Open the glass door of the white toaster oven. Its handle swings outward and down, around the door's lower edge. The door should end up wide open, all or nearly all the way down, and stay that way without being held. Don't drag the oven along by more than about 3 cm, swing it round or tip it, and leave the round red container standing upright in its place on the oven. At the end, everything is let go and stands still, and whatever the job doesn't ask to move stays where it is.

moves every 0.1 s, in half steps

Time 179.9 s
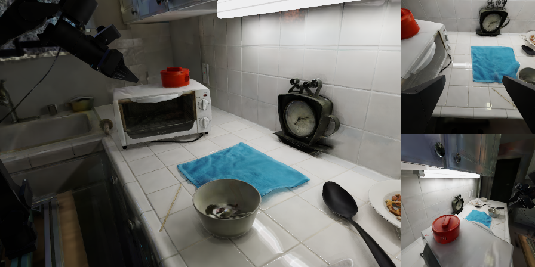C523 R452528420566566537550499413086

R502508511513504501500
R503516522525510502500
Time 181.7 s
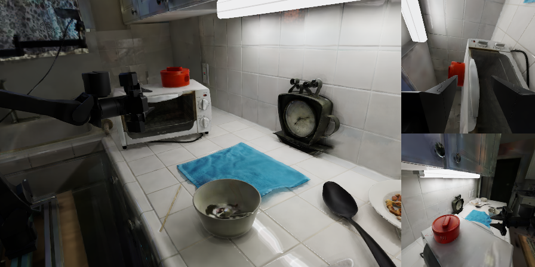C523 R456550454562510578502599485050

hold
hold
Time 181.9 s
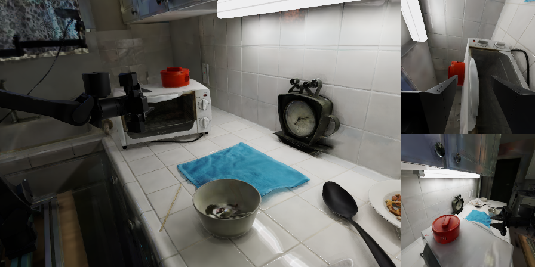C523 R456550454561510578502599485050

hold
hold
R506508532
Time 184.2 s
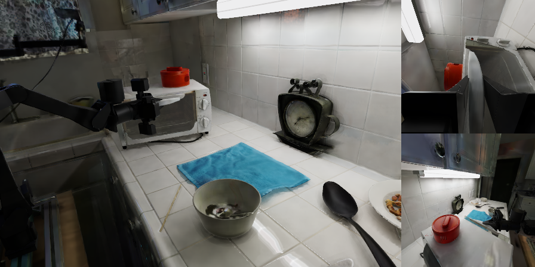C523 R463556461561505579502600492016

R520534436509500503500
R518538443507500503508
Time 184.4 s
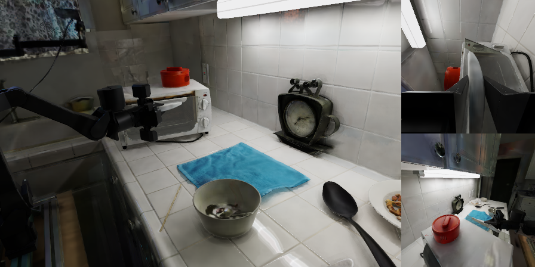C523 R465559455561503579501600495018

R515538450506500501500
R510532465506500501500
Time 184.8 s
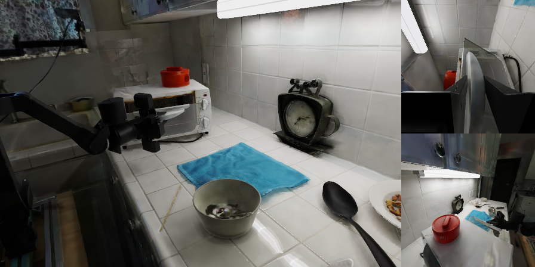C523 R467564448561501579501600498026

R501502494466500491540
R498494508454494487533
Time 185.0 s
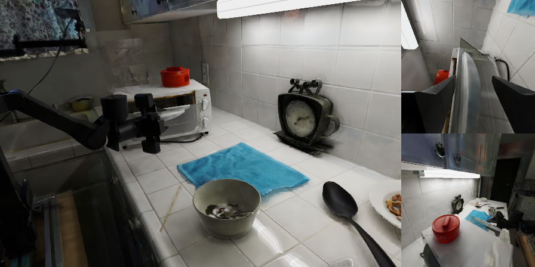C523 R467565448561512578503598483060

R494492520452490489511
R493496522450486490500
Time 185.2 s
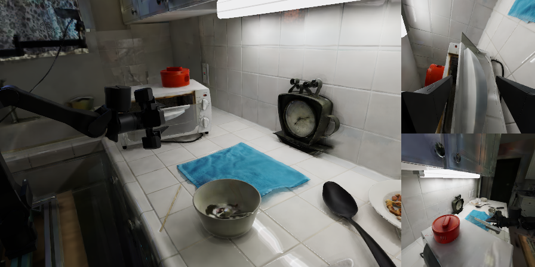C523 R466564451558523579508594467065

R493506519450484492500
R503522493455488494500
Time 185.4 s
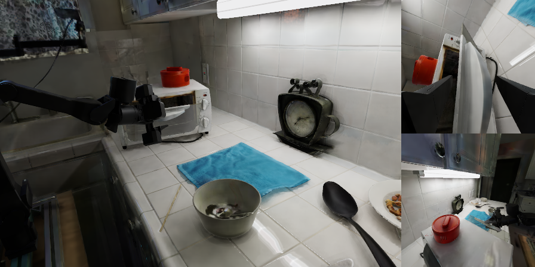C523 R465565452554534577513587452065

R510536472460492493500
R516544451464496493500
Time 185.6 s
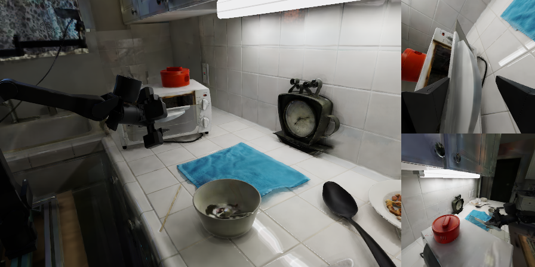C523 R466569448553543573517579442065

R518540443466498491500
R518548440470498494495
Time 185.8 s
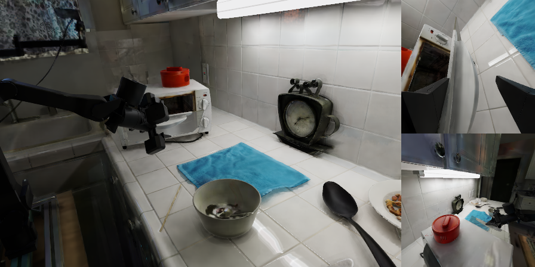C523 R468574443553550569519572433064

R517548446471496495495
R515552454472496497495
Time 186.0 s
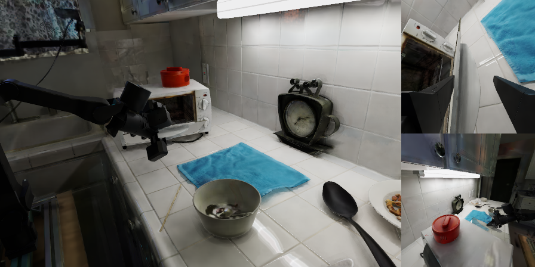C523 R470579437553556564521564426059

R512552463473496499500
R508544476478496500495
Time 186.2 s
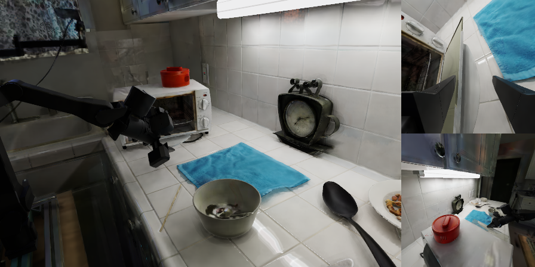C523 R471584434552561560523558422055

R507538481483498499500
R506526487487498499500
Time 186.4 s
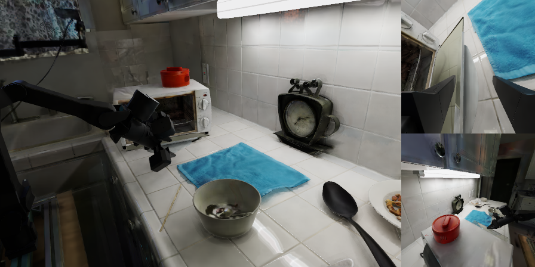C523 R471587432552564557523553419056

R503520491488498500500
R501510497494498502500
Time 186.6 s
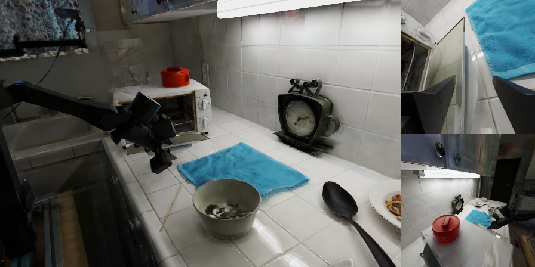C523 R471589432551566555524551417055

R500504500
hold
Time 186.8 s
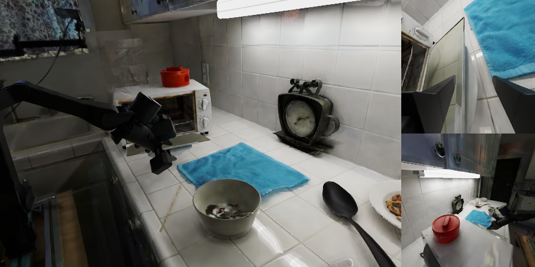C523 R471589431551567555524550417055

hold
hold
R496478493500500500509
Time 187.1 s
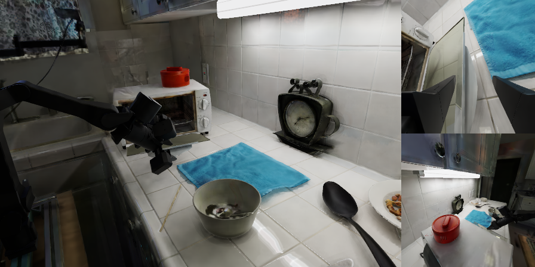C523 R471589431551567555524550417057

R491456489501500497509
R486428485501500497526
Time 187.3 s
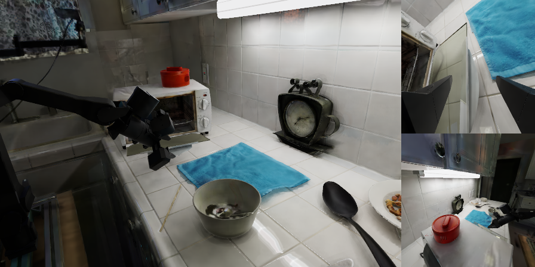C523 R470584430551566555524550417071

R482412480500500500519
R483420482500500500510
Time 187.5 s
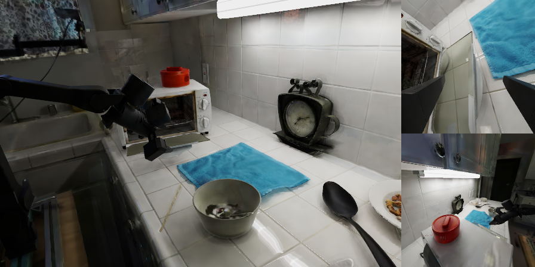C523 R469575428551566555524550417087

R484436487
R491468494
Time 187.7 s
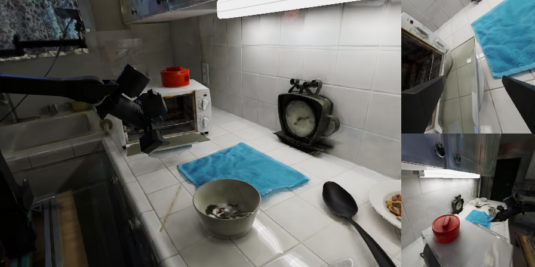C523 R468570427551566555524550417085

R499488498
R500500500
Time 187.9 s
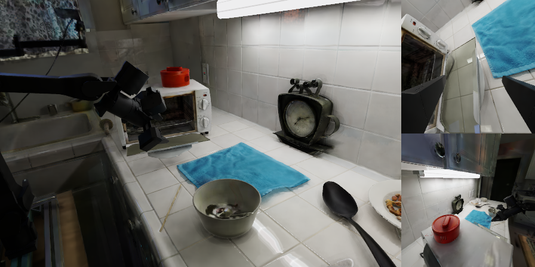C523 R468569427551566555524550417085

hold
hold
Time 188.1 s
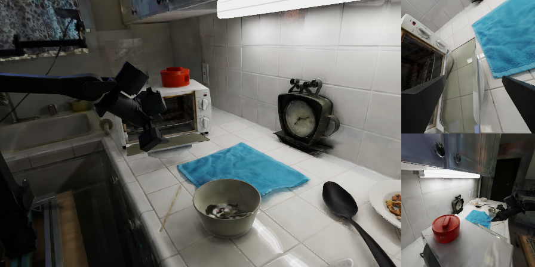C523 R468569427551566555524550417085

hold
hold
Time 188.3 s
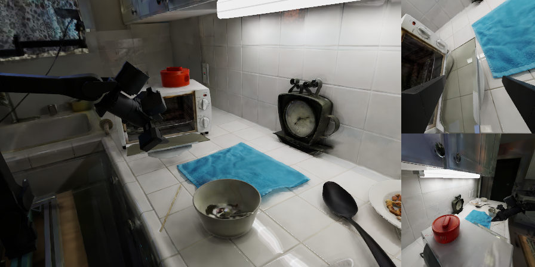C523 R468569427551566555524550417085

hold
hold
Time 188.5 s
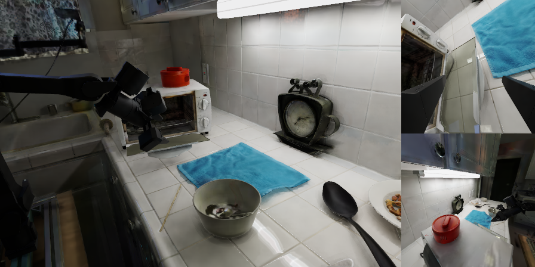C523 R467569427551566555524550417085

hold
hold
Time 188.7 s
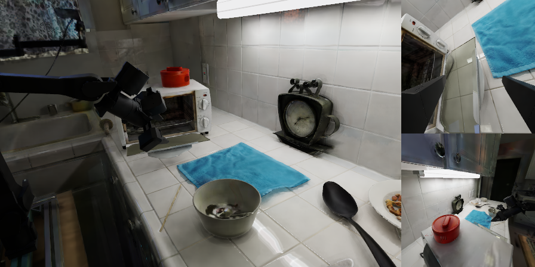C523 R467569427551566555524550417085

hold
hold
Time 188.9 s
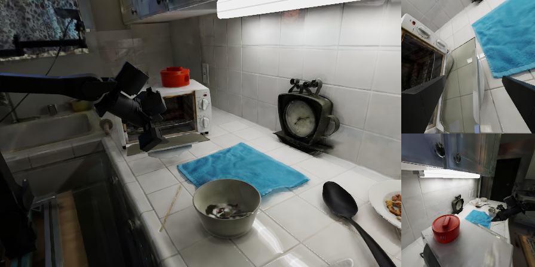C523 R467569427551566555524550417085

hold
hold
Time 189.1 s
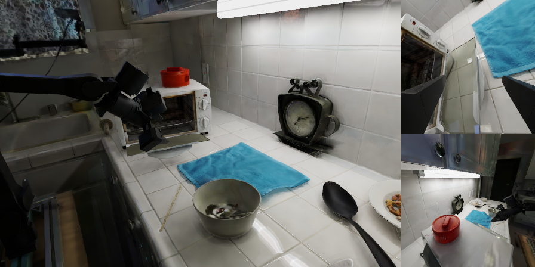C523 R467569427551566555524550417085

done
